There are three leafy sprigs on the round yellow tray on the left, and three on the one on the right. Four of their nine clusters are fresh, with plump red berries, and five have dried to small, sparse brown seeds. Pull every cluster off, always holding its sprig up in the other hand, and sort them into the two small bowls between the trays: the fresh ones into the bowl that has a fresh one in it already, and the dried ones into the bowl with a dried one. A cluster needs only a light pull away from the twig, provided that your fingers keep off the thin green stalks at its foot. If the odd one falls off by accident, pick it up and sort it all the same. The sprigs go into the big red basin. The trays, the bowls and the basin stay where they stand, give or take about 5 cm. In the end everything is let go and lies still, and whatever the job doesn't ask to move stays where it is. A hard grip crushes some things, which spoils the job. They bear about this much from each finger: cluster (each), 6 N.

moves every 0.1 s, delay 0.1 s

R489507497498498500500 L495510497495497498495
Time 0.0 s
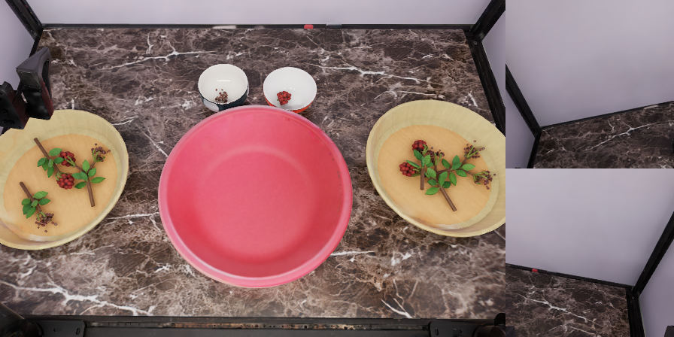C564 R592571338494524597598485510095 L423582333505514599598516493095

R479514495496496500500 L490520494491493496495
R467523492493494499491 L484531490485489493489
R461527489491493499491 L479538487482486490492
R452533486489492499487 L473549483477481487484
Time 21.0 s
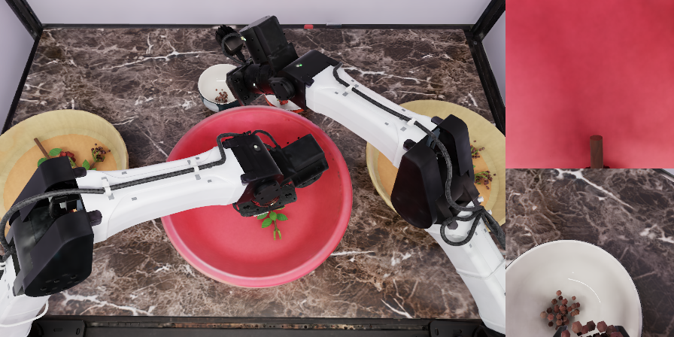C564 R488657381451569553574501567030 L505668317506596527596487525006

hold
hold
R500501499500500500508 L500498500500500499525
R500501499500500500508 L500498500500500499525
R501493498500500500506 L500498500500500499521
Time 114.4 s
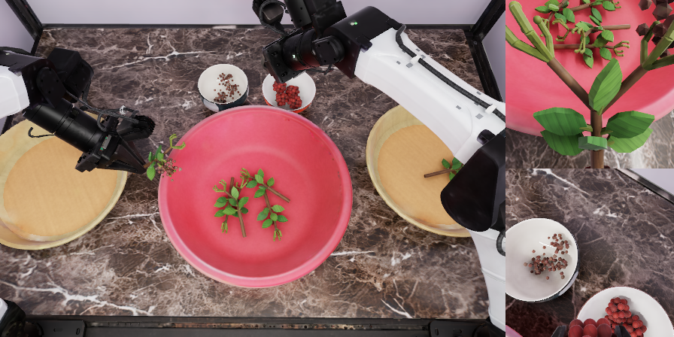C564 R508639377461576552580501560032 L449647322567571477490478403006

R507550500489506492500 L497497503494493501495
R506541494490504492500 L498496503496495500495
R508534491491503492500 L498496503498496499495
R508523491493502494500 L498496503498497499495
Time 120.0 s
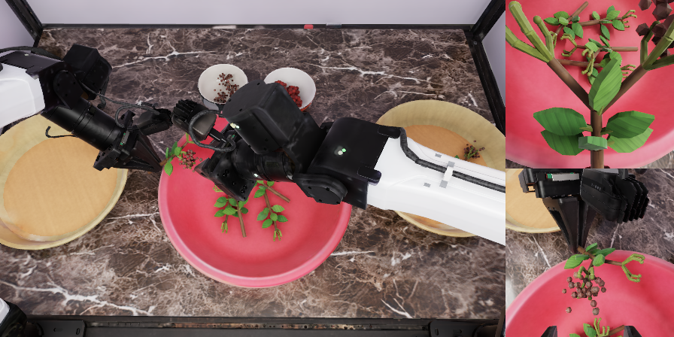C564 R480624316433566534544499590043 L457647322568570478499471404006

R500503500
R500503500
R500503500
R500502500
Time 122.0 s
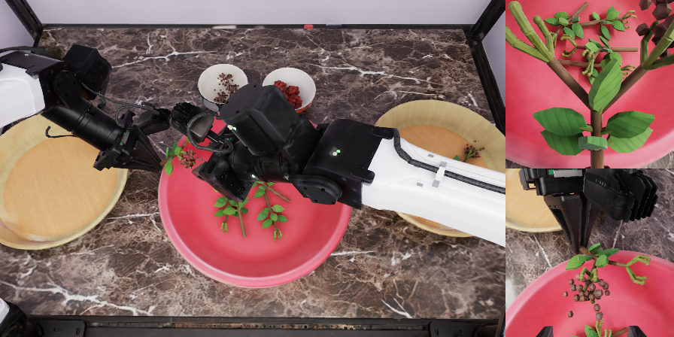C564 R479628316433567532544500590048 L457647322568570478499471404006

R476513509
R478502508502500504500
R480495506502500504500
R485492504502500504500
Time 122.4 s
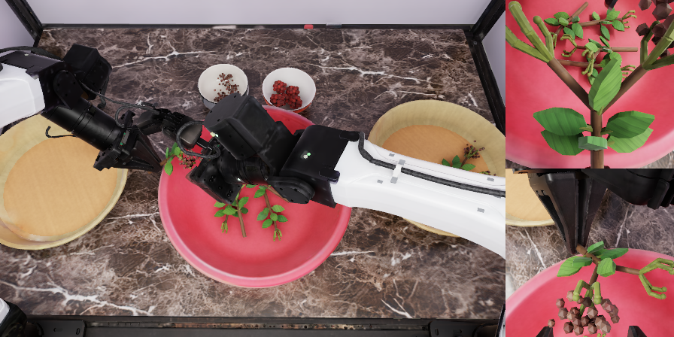C564 R475636318435569532543500590048 L457647322568570478499471404006

R488491502502500504500
R491492500501500503500
R492494500
R493494499
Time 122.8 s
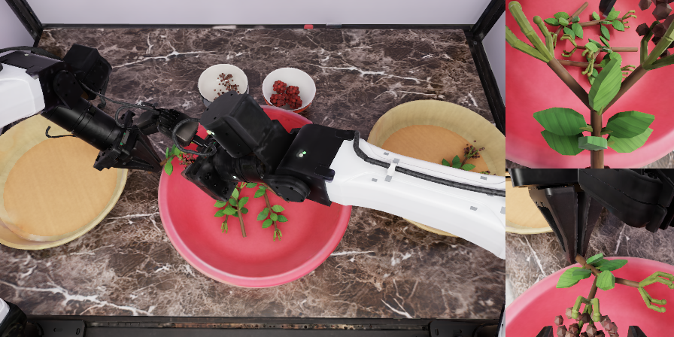C564 R474635319434568532544500590048 L457647322568570478499471404006

R493494499
R494495499
R495497499
R497499500500500501480
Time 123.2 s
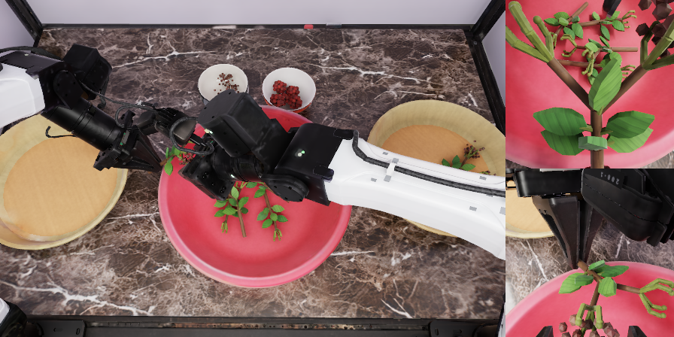C564 R472634319433567532543500590048 L457647322568570478499471404006

R499500501500501500480
R500500501500501500486
hold
hold
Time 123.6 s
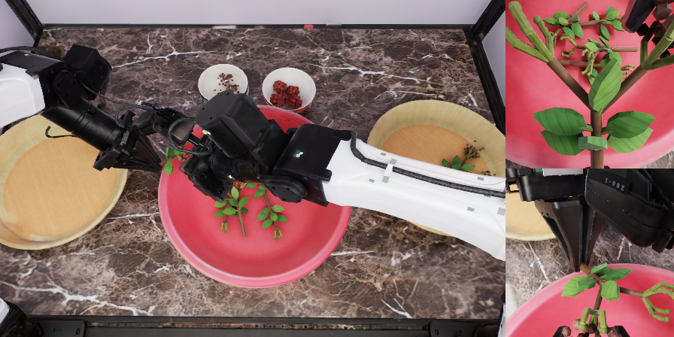C564 R472634319433566532543500590030 L457647322568570478499471404006

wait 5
R500495499
R500491499
R501486498
R502482497
R506477494
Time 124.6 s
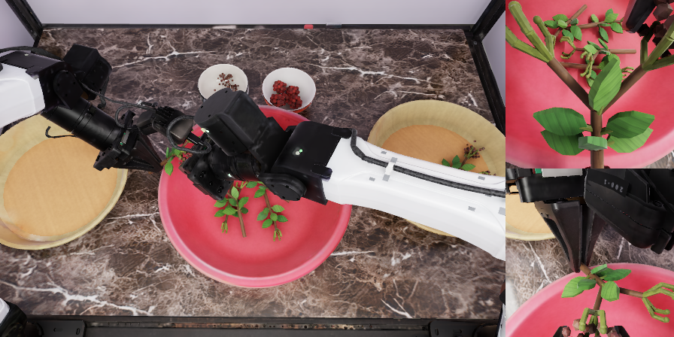C564 R472633319434568532544501590030 L457646322569569477498470405006

R509473492 L498503501
R519469487 L497503501
R529464482 L497503501
R539472505499507505500 L497503502
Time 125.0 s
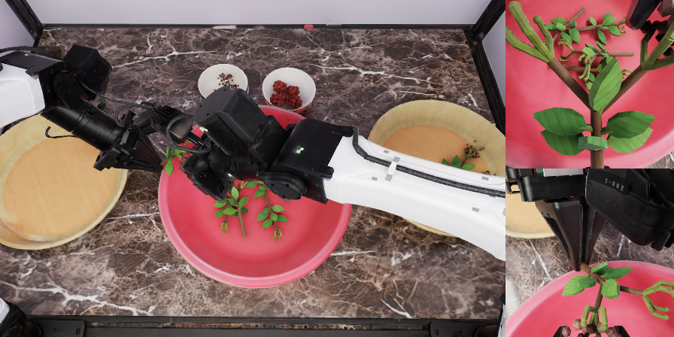C564 R474631317434568532544501590030 L457646322569569477498470405006

R544484532497514508500 L498503502
R542506563494521509500
R540526584491526509500
R529532591490527509500
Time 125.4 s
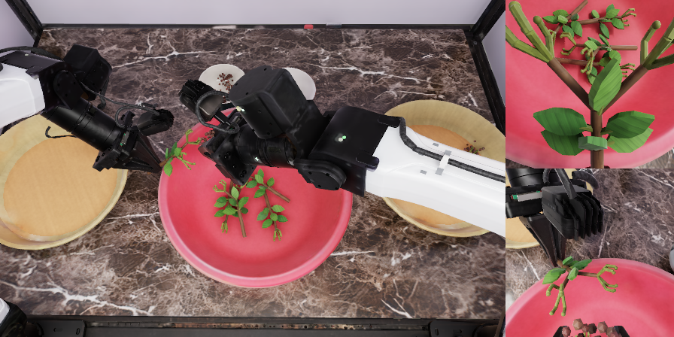C564 R483624326433563540555505584030 L456647322567571477499471404006

R515535589489526510500
R498527588490524512500 L508496497500497502495
R487511590493524515500 L515493494500494505495
R486506581495522513500 L534485485501486512495
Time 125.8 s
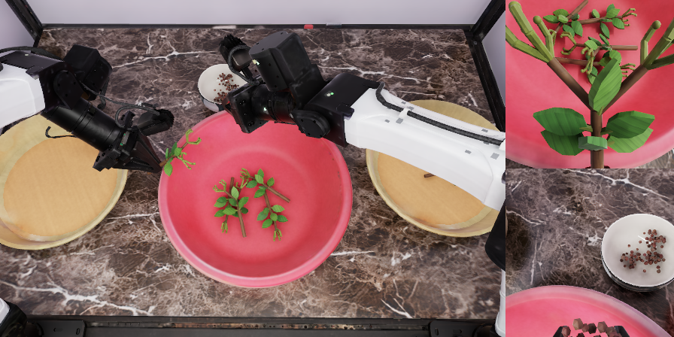C564 R486637358441562552576520562030 L457647322566572478501470405006

R490512571494520510500 L550476477503478519495
R502530547491516502500 L563477473504470524495
R510545529489512497500 L566482476504463527495
R516553511488508492500 L557503487504459526495
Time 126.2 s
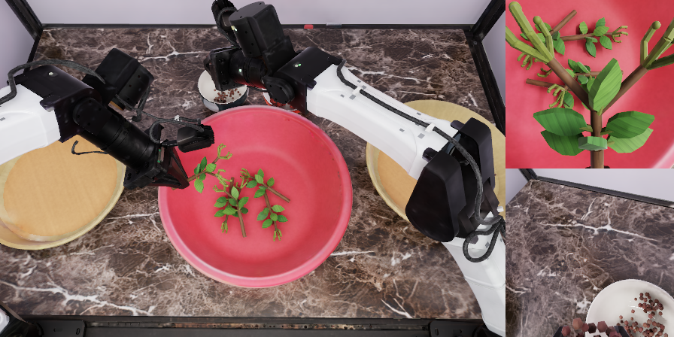C564 R479639376441556559580530552030 L473642310554583485514474405006

R515550504490505492500 L550516498505458524495
R515538501492504492500 L537533505505462521495
R516530500493503492500 L530542507505467518495
R516520501495503494500 L527542507506473514495
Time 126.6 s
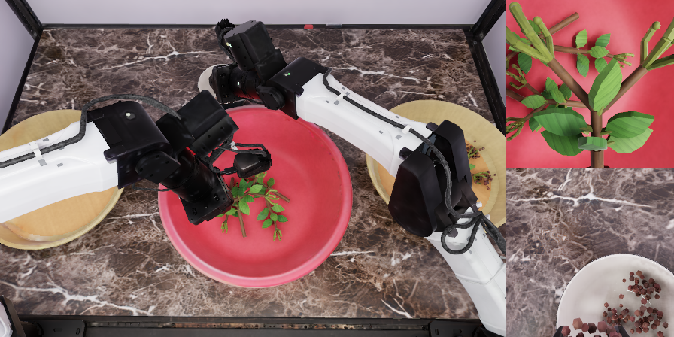C564 R480653376447565555584530546030 L489649301529596500548485414006

R514512502496503495500 L529537506507477510495
R513508503497503496500 L531533506508480507495
R513507503498503496500 L531531505508482506495
R513507504498503496500 L525523506507486504495
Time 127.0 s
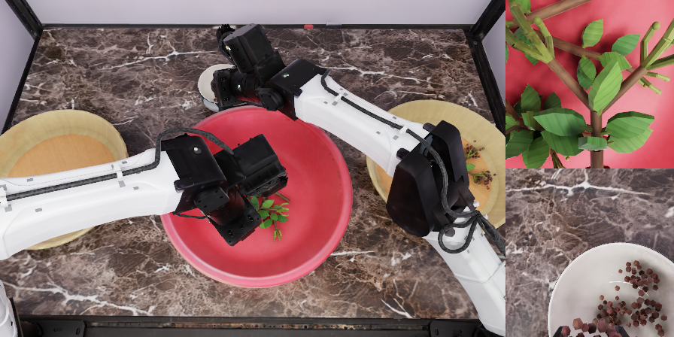C564 R481654376448566554584529545030 L495662299515599506563495422006

R513508504498503496500 L521515507506488502495
R512507503498502497500 L514506509506492499495
R509505503499502498500 L511500509505494498495
R506504502 L509499508505496498495
